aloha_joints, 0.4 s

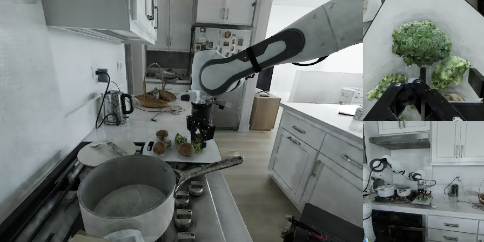R joints 11 8 -5 -112 1 119 -73, 581 54 82, -1 0 -100, -97 23 1, 59. Camera 225 584 408, 61 -71 -35, -75 -66 5
[0.186, 0.142, -0.095, -1.955, 0.012, 2.083, -1.276, 0.68]

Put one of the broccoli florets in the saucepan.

[0.185, 0.138, -0.096, -1.998, 0.016, 2.133, -1.283, 0.68]
